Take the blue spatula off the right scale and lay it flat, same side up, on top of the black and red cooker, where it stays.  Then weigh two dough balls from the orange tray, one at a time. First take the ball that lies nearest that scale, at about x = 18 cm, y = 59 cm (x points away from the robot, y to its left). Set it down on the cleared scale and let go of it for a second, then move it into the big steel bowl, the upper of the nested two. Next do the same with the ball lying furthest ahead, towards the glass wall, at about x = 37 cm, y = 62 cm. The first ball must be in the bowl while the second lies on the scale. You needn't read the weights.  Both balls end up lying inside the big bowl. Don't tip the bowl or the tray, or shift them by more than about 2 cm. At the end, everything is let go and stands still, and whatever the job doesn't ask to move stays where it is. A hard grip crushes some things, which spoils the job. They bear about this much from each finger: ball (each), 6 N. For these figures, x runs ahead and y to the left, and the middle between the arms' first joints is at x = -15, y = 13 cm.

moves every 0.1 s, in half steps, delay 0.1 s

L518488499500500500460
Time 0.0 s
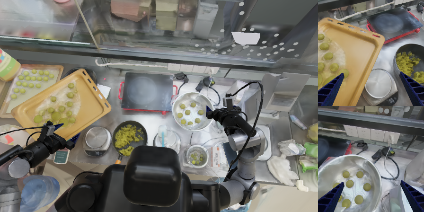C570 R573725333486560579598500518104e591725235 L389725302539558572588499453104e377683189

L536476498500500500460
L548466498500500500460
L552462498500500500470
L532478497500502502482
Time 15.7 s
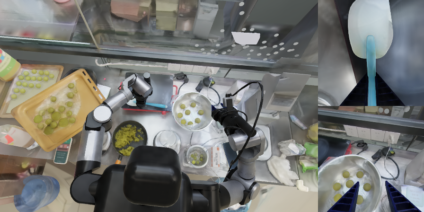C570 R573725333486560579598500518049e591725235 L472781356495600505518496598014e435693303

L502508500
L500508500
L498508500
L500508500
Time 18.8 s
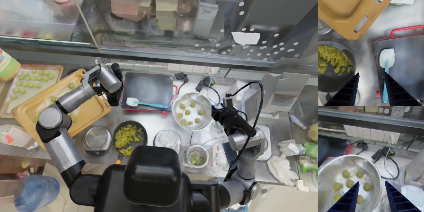C570 R573725333486560579598500518049e591725235 L438743346494600505517496598047e397671296

L506498498
L504498500
L502496502
L502496502
L502498500
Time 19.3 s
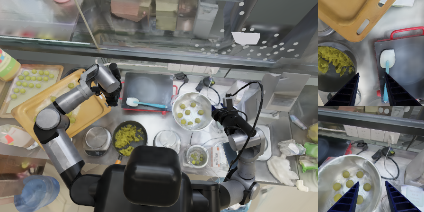C570 R573725333486560579598500518049e591725235 L438743345494600505518496598047e396670295

hold
hold
L486504497e490504494
L443514489500500504500e463512480
L383524475503500512500e430520457
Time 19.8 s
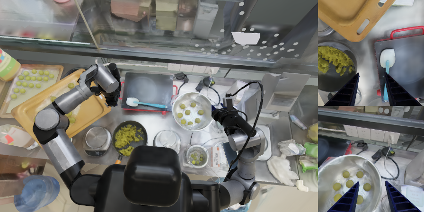C570 R573725333486560579598500518049e591725235 L434743345494600505519496598047e391671291

L336526460505502520500e407520432
L307516443505504530500e402510410
L296498429506504538500e411494398
L304476423506506544500e427478393
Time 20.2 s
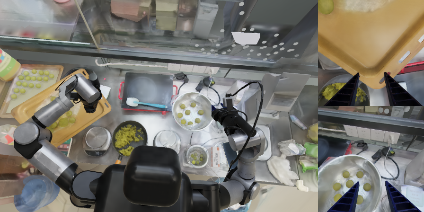C570 R573725333486560579598500518049e591725235 L396746335474596510521495598047e376672277

L330460426504508544500e447466404
L375458440502508538500e470464425
L426470461499506526500e486474457
L471488483499504512500e495490484
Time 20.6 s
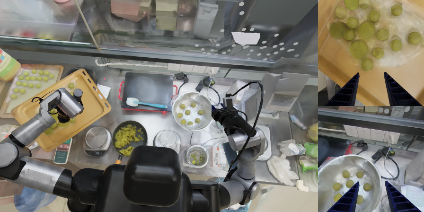C570 R573725333486560579598500518049e591725235 L369738323451586514527500596047e367667262

L494498496
hold
hold
hold
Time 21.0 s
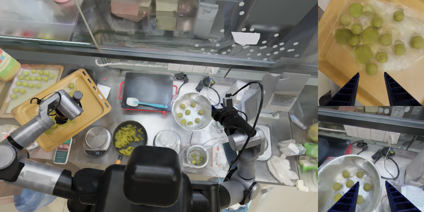C570 R573725333486560579598500518049e591725235 L369738323450585514527500596047e367666261

L498510500e500502500
L498536502500498500500e500508506
L500568502e501514512
L502582500e503518516
L502576496e503516514
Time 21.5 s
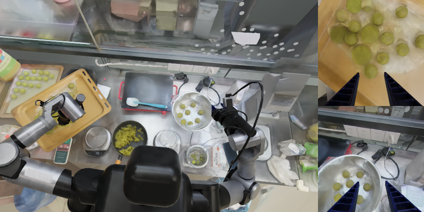C570 R573725333486560579598500518049e591725235 L368749323449585514527500596047e367668263

L502552496e502512508
L502524496e500506502
L500506500
hold
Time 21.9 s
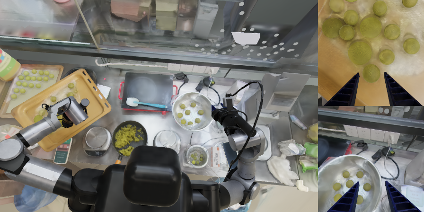C570 R573725333486560579598500518049e591725235 L368755323449585514527500596047e367670264

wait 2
L500516500e500504502
L500542500e500516508
L502550498e500520510
L500530494e500510504
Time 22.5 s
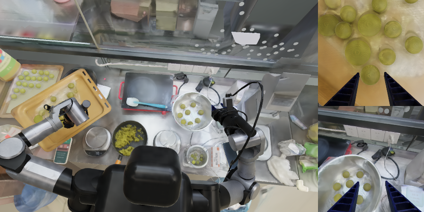C570 R573725333486560579598500518049e591725235 L369761323449585514527500596047e367672265

L498508496
hold
hold
hold
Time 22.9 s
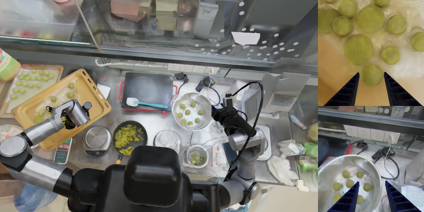C570 R573725333486560579598500518049e591725235 L369762322449585514527500596047e367673266

L500500502500500500495
L500500500500500500495
L500500500500500500495
L500500500500502500495
L500500500500502500495
